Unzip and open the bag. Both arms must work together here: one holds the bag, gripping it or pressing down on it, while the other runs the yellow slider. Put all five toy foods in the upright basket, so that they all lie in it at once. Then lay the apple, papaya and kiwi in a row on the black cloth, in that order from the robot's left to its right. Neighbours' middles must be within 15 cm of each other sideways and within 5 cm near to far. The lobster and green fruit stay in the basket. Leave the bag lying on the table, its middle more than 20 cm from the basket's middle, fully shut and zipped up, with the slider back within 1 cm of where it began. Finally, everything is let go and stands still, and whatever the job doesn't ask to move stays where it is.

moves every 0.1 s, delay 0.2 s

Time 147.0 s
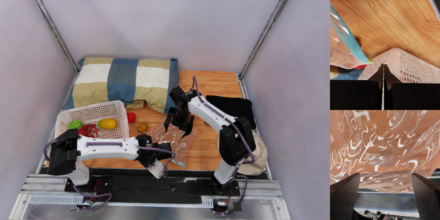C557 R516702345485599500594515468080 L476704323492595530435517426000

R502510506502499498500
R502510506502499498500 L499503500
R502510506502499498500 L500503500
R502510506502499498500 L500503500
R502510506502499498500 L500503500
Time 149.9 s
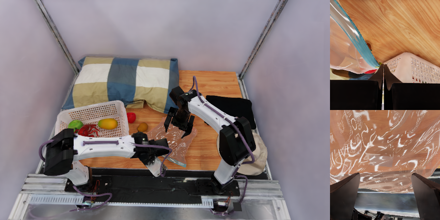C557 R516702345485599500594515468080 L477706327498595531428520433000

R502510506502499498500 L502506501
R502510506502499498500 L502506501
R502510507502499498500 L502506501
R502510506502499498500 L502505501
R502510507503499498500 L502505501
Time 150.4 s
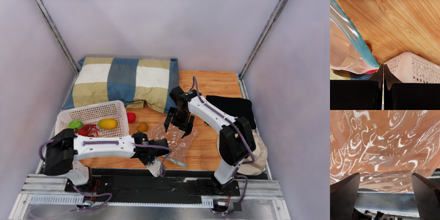C557 R516702344484599500594515468080 L477706327498595531427520434000

R502510507503499498500 L502505501
R502510507503499498500 L501505501
R502510507502499498500 L502505501
R502510507502499498500 L501505501
R502510507503499498500 L501505501
R502510507503499498500 L495504504
R502510507503499497500 L490502506
R502510507503499497500 L490502506
R503510507503499497500 L491502505
R503510508503499498500 L494502503
R503510508503499498500 L496503501
R503510508503499498500 L496503500
R503510508503499498500 L496497499
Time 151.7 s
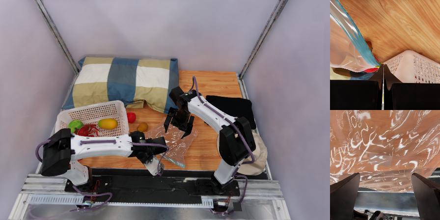C557 R516702344484599500594515469080 L476706329499595532427521435000

R503510508503499498500 L496491499
R503510508503499498500 L495486498
R503510508503499498500 L495480498
R503510508503499498500 L496480498
R503510508503499498500 L497481499
R503510509503499498500 L499482499
R502510508503499498500 L500483500
R502510508503499498500 L501483500
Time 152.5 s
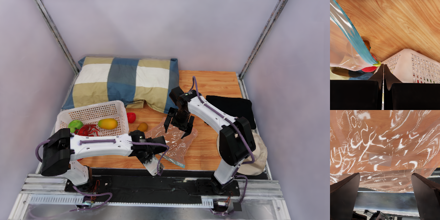C557 R516702344485599500594515469080 L475705328497595530427518435000

R502510508503499498500 L502483501501500497500
R503510509503499498500 L502485501501500497500
R502510508503499498500 L500489500
R502510508503499498500 L499495500
R502510508503499498500
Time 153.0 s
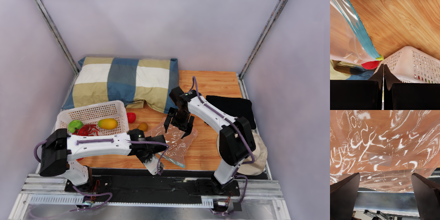C557 R516702344485599500594515469080 L475702328499595530427520435000

R503510508503499498500
R502510509503499498500
R502510509503499498500
R505493504501500497500 L498484491497500499500
R508477500499500495500 L495467481493499499500
R506469503501498496500 L498464467489499496500
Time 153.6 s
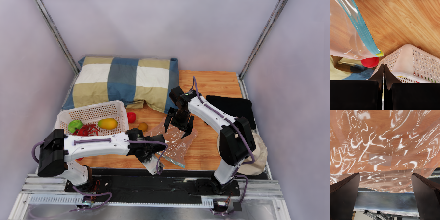C557 R516702344485599500594515469080 L475701328499595530427520435000

R504465505503495497500 L499468456487498493500
R502463504505493499500 L497481447485498493500
R502469500504493499500 L495492454486498496500
R498474502505490500500 L496493455486497494500
R494477504506487500500 L498493454486496492500
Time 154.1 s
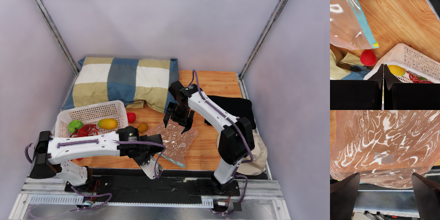C557 R515695348485599504594515471080 L476689318507598520428519433000

R490476508508484500500 L499490448485496490500
R492480507507486500500 L499493456487497492500
R490482509508485500500 L494494457488498491500
R489484510508484500500 L491495457489498491500
R485483514510483501500 L488495452489500489500
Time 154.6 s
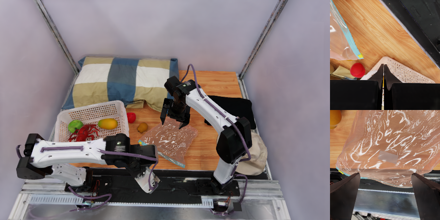C557 R511690350484598509597517484080 L475685302517598507430517431000

R482485516511481501500 L482497450488501488500
R481487517512481502500 L479500453488500487500
R479487520513481502500 L477502455488500487500
R473490525516479503500 L486504468491499491500
R468492528518476504500 L496506480493497495500
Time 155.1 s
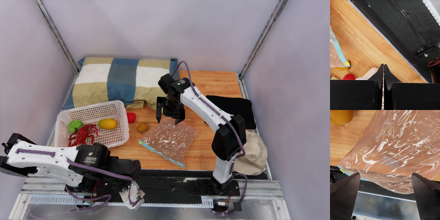C557 R506689354482597513598518503080 L468681287532595495430520432000

R465497529520474505500 L505508491496496499500
R463499530520473506500 L507511494497497501500
R463502529521474506500 L507510495498498501500
R463506527521474506500 L506510495
R463511522520473506500 L505509495
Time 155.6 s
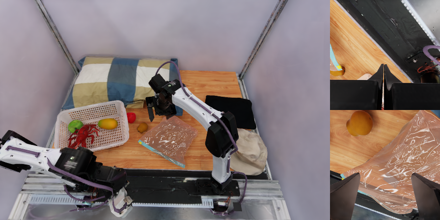C557 R495692360474594522593518531080 L464680282538592490431522431000

R464516518519473505500 L504505496
R464521512516474504500 L503501497
R466521509515476504500 L501499498
R471514506512481504500
R475510504510485504500
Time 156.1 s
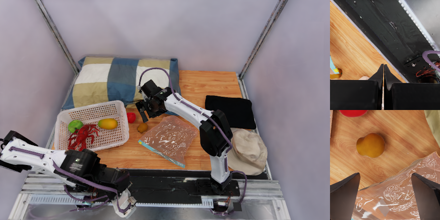C557 R484701365464589529580513559080 L466682281538592490433520429000

R479506505508488504500
R481505504507490503500
R484506503506492502500
R487505501505493502500
R489503501504494502500
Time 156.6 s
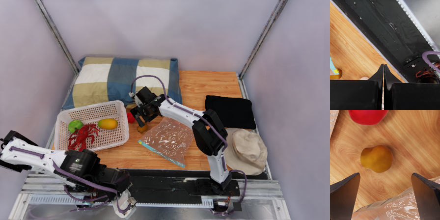C557 R477709365459586530570509571080 L466682280538592489432520429000

R490501503504494502500
R490501504505495502500
R490502503504495502500
R491500502504495501500
R493498502504496501500
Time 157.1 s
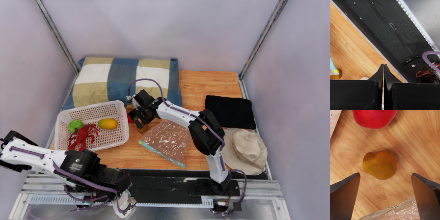C557 R475712365458586530567507574080 L466682280538592489432520429000

R495495503503497502500
R495493503503497502500
R496493503503497502500
R497493504503497502500
R497493503503498502500
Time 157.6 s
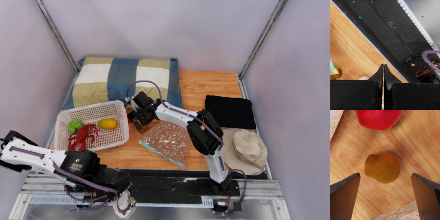C557 R473714364458586529566507575080 L465682280538592490432520429000

R498494503
R499495501
R500495501
R500495500
R500495500
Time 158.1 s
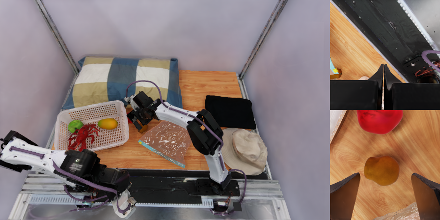C557 R473714365456585531564505577080 L465682281538592490432520429000

R500495500
R500495500
R500495500
R500496500
R500496500
R500497500
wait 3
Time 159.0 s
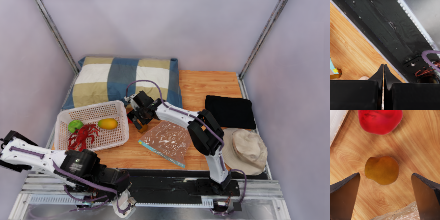C557 R473712365456584531564505577080 L465682281538592490432520429000

hold
R497512498498498501500
R493521497496496502500
R493523496496496502500
R494527497497496502500
R497533497497497500500
R499536497497498499500
R499532498497498499500
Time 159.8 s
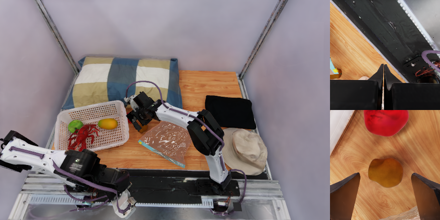C557 R471714364452583529562509578080 L465682281538592490432520429000

R499528499
R499526499
R499526499
R500527498
R500528498
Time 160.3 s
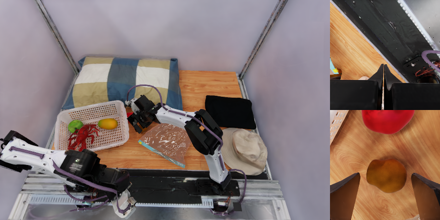C557 R471719363451583528561510578080 L465682281538592490432520429000

R500526498
R500524498
R500523498
R500521498498499498460
R500520498498499498460
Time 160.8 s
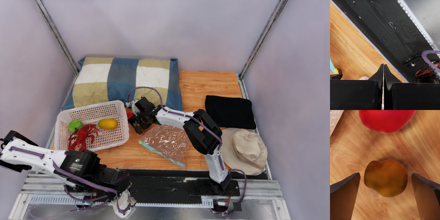C557 R472722363451583528561510578080 L465682280538592490432520429000

R500520498498499498460
R501520497498499497460
R501519497498499497460
R501518497498499497460
R501515497498499498490
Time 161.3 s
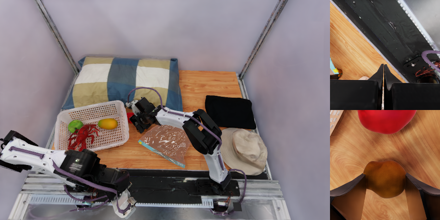C557 R471723363451582528561510578056 L465682280538592490432520429000

R502515497498499497490
R503515496498499497490
R504515496497499497490
R504515496497499497490
R504515495497499496490
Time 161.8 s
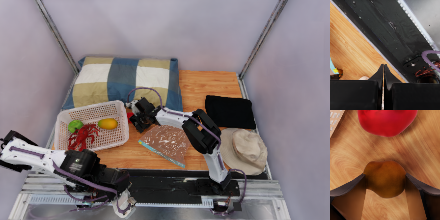C557 R471723364450582529561510579056 L465682280538592490432520429000

R504515495497499496490
R505515495497500496490
R505515495497500496490
R505515495497500496490
R505515495497500496490
R505515495497500496490
R505515495497500496490
R505515495497500496524
R505515495497500496524
R505515495497500496522
R505508495498500497500
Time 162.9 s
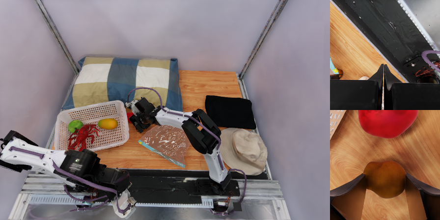C557 R470724364450582529561510579066 L466682280538592490432520429000

R504502496
R504502496
R504502496
R504502496
R504502496
R504502496
R504502496
R504502496
R504502496
R504502496
R504502496
R504502496
R504502496
R504502496
R504502496
R504502496
R502500497498500498494
R500499497498500498494
R500499497498500499460
R499498497498500499460
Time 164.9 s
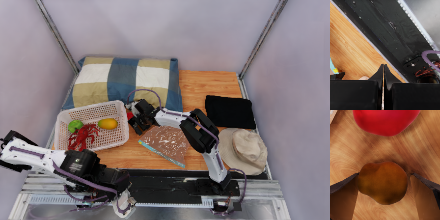C557 R471727364451583528561509579076 L466682280538592490432520429000

R498498497498500500460
R497497498498500500460
R497497498498500500460
R497498498498500500460
R497497498
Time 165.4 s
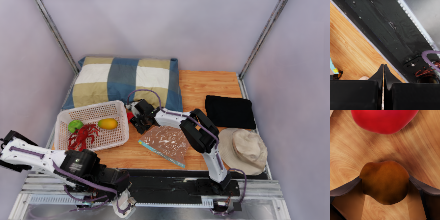C557 R471727363452583528561508579056 L466682280538592490432520429000

R497497498
R497497499
R497497500
R497497501
R497497502
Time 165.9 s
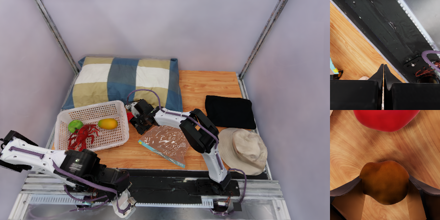C557 R472727362454585526561509579056 L466682280538592490432520429000

R497498502
R497497502
R497498502
R497498502
R497498502
R497498502
R497498502
R500488500499501498490
R504478498497502495490
R502466500498502496490
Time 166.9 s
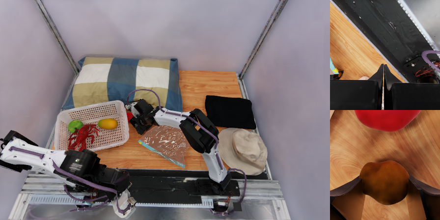C557 R471727362453585525561510579056 L466682280538592490432520429000

R500457503500502497490
R503453505
R507450505502500498490
R511436504502496500490
R515422502503493502490
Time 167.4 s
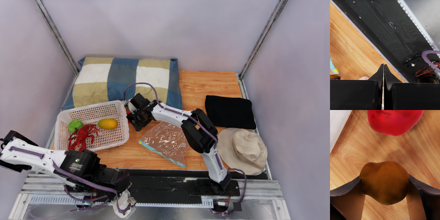C557 R469717362456587522562511578056 L466682280538592490432520429000

R515432503504493503490
R497430497508493505490
R481433491510494506490
R467446488510493505490
R459458485509493505490
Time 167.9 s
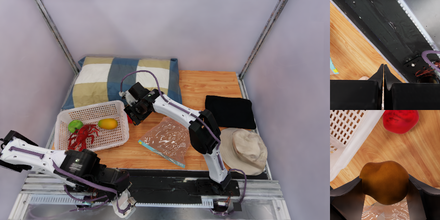C557 R468699362452586519557514581056 L466682280538592490432520429000

R461479486508494502490
R476497494505498499490
R479505497504499498490
R475502497505499500490
R466498497507497503490
